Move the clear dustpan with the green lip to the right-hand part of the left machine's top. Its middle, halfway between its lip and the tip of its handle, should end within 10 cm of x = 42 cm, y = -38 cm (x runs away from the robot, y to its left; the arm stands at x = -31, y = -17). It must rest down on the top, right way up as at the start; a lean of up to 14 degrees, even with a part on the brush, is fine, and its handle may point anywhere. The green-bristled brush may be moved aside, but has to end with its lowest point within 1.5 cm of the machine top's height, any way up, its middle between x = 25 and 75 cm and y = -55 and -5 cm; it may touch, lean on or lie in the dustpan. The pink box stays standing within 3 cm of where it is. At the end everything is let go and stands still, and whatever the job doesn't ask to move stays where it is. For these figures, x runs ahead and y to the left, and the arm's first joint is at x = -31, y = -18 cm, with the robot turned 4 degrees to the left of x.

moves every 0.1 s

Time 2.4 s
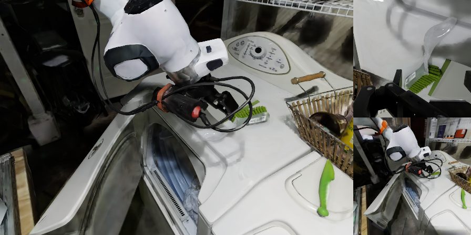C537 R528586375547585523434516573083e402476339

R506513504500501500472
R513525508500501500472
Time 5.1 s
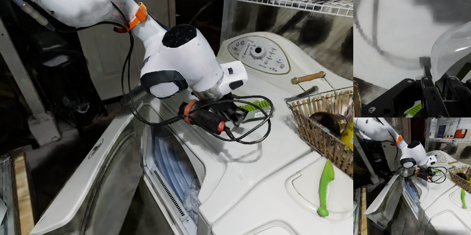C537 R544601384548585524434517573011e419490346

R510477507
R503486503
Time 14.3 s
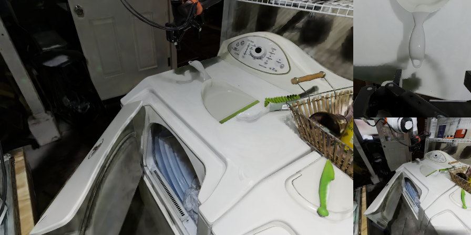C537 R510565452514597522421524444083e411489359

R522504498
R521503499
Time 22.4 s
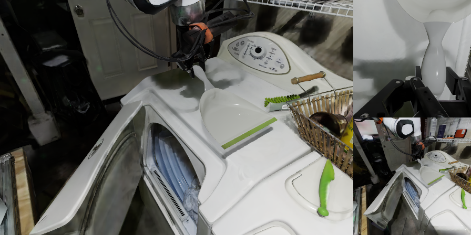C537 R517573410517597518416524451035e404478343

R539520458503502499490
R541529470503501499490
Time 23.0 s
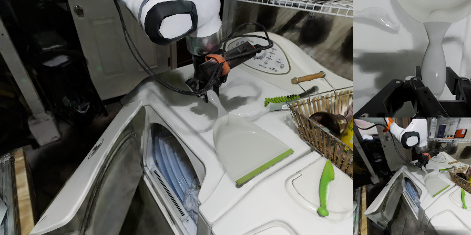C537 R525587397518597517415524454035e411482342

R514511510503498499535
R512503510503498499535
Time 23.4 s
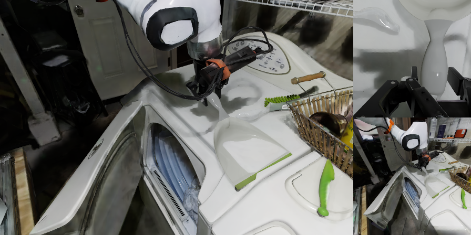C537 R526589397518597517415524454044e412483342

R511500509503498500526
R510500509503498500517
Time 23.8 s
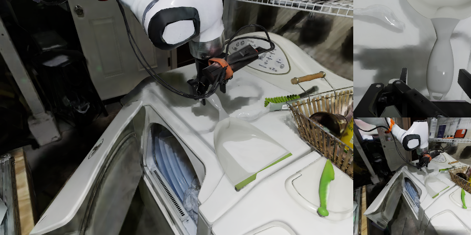C537 R528588399518596520416526453070e413484343

R505503504
R502502502
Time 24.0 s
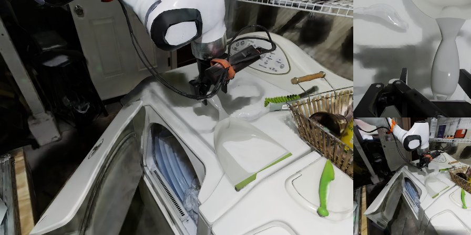C537 R529589400518596520416526453070e414485343

hold
R498499499
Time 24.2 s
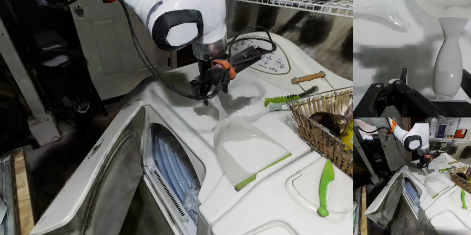C537 R529589400518596521416526453070e415485343

R498498498
R497499498
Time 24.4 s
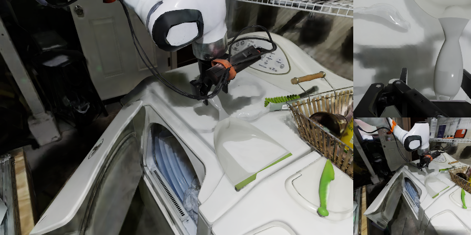C537 R529589400518596520416526453070e415485343

R497499498
R497499498
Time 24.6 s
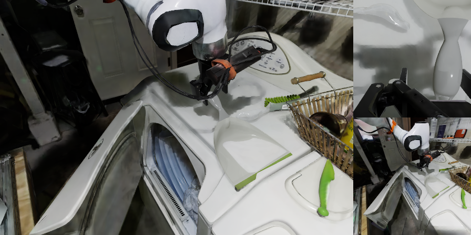C537 R529589400518596520416526452070e415485343

R497499499
R498498499
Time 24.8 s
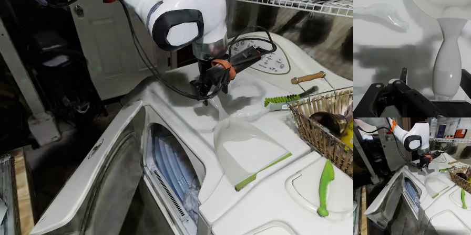C537 R529589400518596520416525452070e415485343

R498498499
R498498499
R498498499
R498498499
R498499499
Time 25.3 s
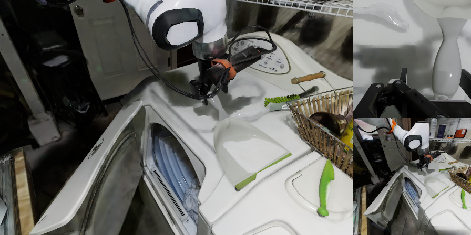C537 R529589400518596520416525452070e415485343

hold
hold
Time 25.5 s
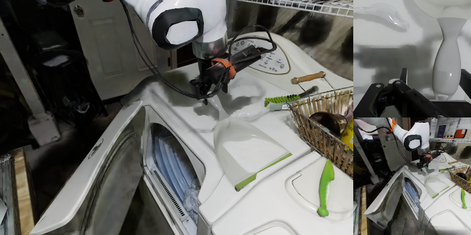C537 R529589400518596520416525452070e414485343

hold
hold
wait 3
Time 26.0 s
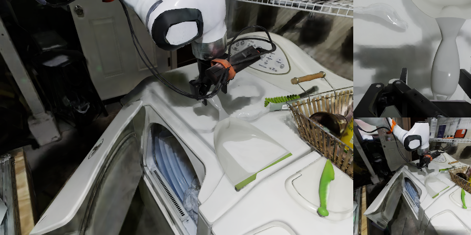C537 R528589400517596520416525452070e414485343

hold
R498483496500501499514
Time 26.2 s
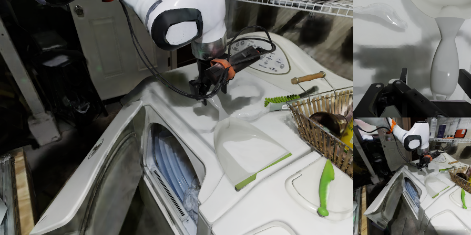C537 R528589399518596520416525452071e414485343

R495467493500501499514
R493453491500501500511
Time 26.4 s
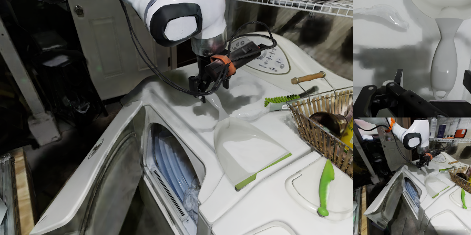C537 R528585399518596520416526452082e412483342

R490445490
R490444490
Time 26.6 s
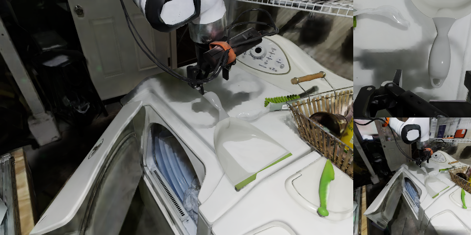C537 R527576397518596520416526452084e408480341

R491445490
R495463493
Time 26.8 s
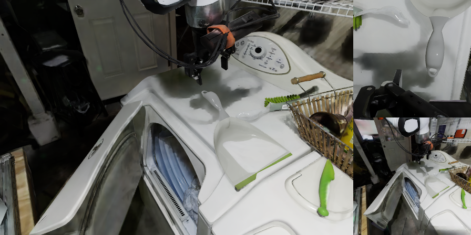C537 R525568396518596520416526452084e405478340

R499481497
R503495499
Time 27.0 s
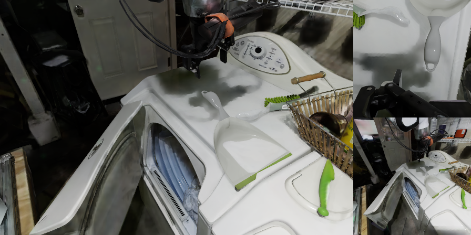C537 R524564395519596520416526452084e402477339

R505503501
R505505501
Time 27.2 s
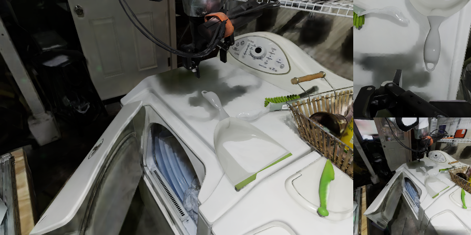C537 R523564395518596520416526452084e402476339

R506504501
R506504501
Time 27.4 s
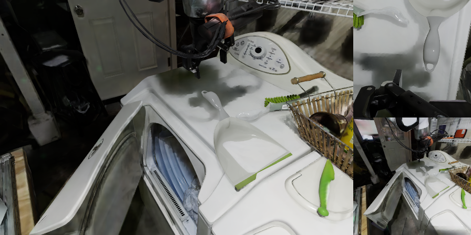C537 R524564395518596520416525452084e403477339

R506503502
R505501503
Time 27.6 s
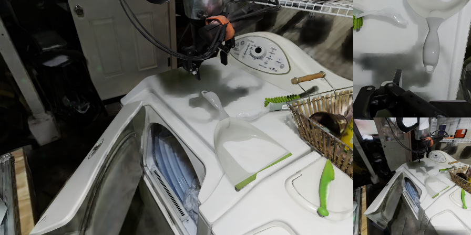C537 R524565395518596519416525453084e403477339

R504499504
R503498503
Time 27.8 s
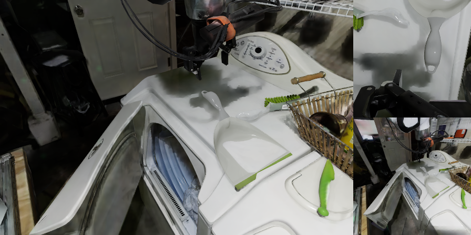C537 R525565395518596520415525453084e404477339

R502498502
hold
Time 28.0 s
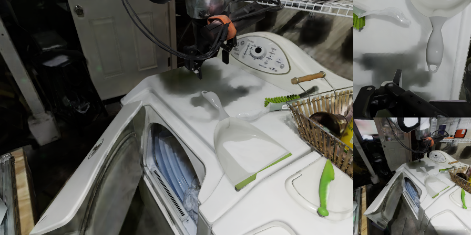C537 R525565396518596520415526453084e404477339

hold
hold
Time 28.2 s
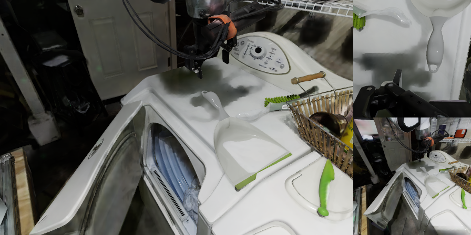C537 R525565396518596520415526453084e404477339

hold
hold
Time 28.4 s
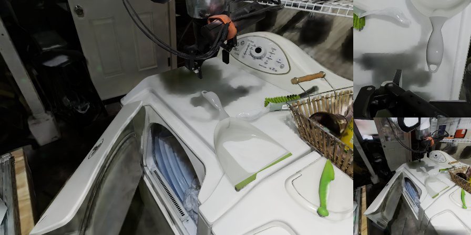C537 R525565396518596520415525453084e404477339

hold
hold
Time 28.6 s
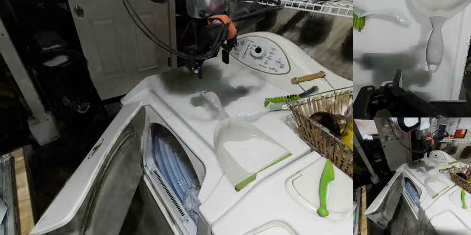C537 R525565396518596520415525453084e404477339

hold
hold
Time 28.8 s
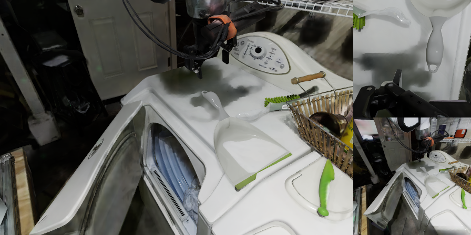C537 R525565396518596520415525453084e404477339

hold
hold
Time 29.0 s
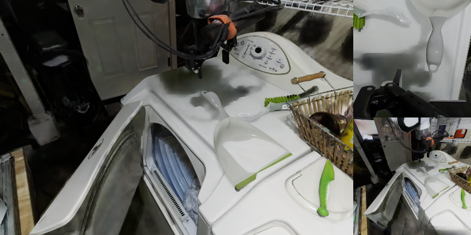C537 R525565396518596520415525453084e404477339

hold
hold
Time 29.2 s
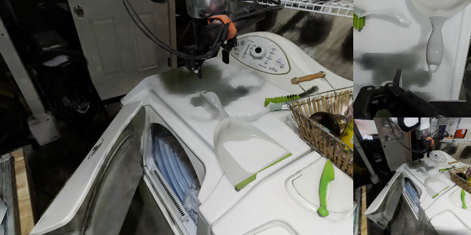C537 R525565396518596520415525453084e404477339

done
